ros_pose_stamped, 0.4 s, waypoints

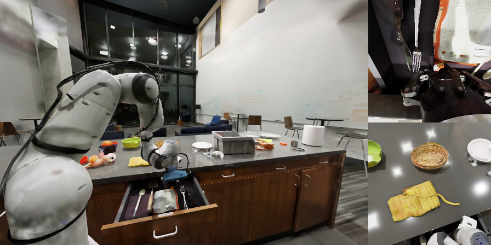R 526 11 -99, 14 9 -99, -67 75 -3, 46. Camera -83 -387 436, 89 44 -13, 44 -90 -1
pose: {position: {x: 0.5258, y: 0.0112, z: -0.0985}, orientation: {x: -0.356, y: 0.931, z: 0.016, w: 0.082}}
gripper: {position: 0.0458}

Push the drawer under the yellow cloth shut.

pose: {position: {x: 0.5121, y: 0.0007, z: -0.0513}, orientation: {x: -0.271, y: 0.959, z: 0.059, w: 0.063}}
gripper: {position: 0.0457}
